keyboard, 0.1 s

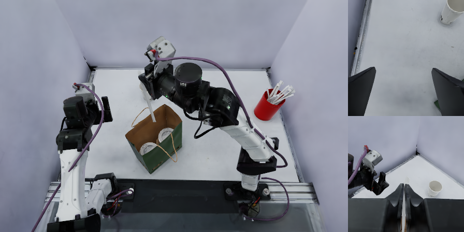R -93 432 395, -74 5 67, 67 2 74, 4. L -318 689 440, -10 50 86, 99 0 11, 91. Camera 965, 0 86 52, 100 1 0

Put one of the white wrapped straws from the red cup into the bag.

R> a5 f12 w2 k1 l2 x2
